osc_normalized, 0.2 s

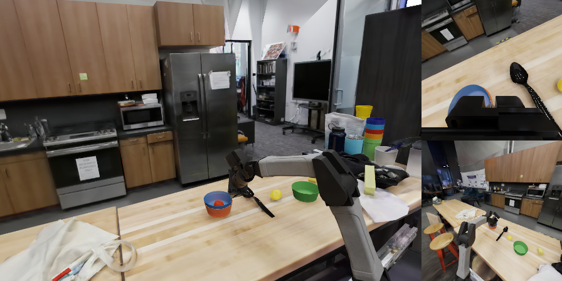R 517 121 66, 76 -14 -64, -37 -90 -24, 0. Camera -213 547 572, 87 -41 -29, -44 -90 -6

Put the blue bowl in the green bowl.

[0.002, -0.001, 0.054, 0.000, 0.000, 0.000, 1.00]
